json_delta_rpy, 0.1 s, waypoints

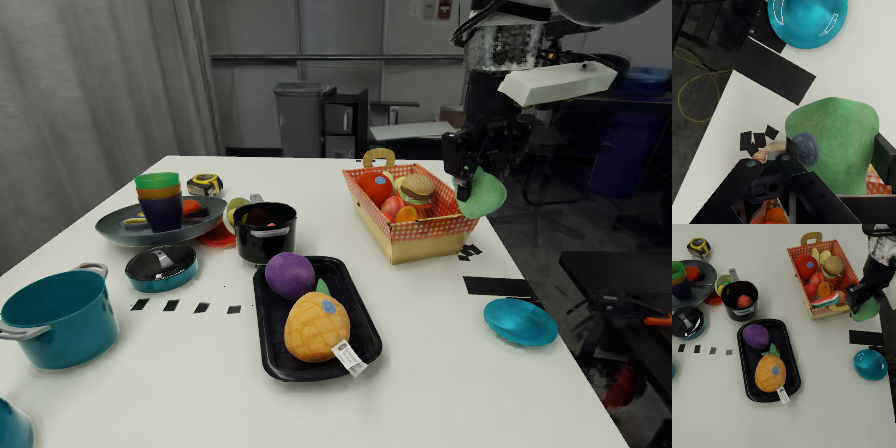R 395 -185 173, -4 -1 -100, 87 49 -4, 55. Camera 566 340 399, 7 -87 -48, -100 -8 0

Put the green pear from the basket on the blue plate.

{"arm": {"position": {"x": -34.0, "y": 47.7, "z": -10.7}, "rotation": {"roll": 0.2, "pitch": -2.5, "yaw": 5.4}, "grip": 0.17}}
